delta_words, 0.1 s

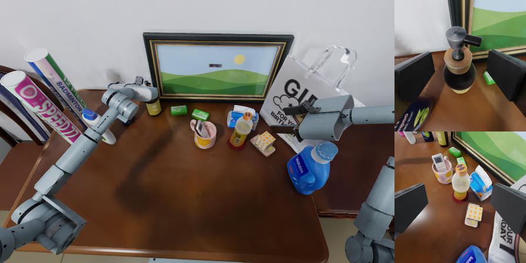R 285 502 373, -55 70 45, 64 0 77, 88. L -220 606 616, 11 65 75, 99 0 -15, 72. Base. Head 0 57. Camera 785, 1 84 54, 100 -1 0

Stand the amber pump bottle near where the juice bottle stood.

R right 0 open 1 L down 7 away 8 close 7 B500500500
